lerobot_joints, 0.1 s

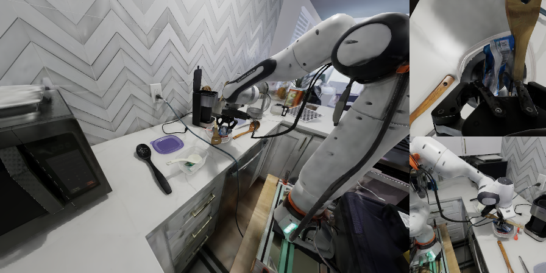R joints -18 -5 -6 -134 12 136 27, 486 -189 68, 15 9 -98, 85 50 18, 45. Camera 160 493 480, 48 -70 -53, -80 -59 6
{"j1.pos": -17.5, "j2.pos": -4.6, "j3.pos": -6.4, "j4.pos": -134.2, "j5.pos": 11.8, "j6.pos": 135.9, "j7.pos": 27.3, "grip.pos": 52}

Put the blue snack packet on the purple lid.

{"j1.pos": -17.6, "j2.pos": -4.4, "j3.pos": -6.5, "j4.pos": -133.8, "j5.pos": 11.8, "j6.pos": 135.5, "j7.pos": 27.2, "grip.pos": 52}
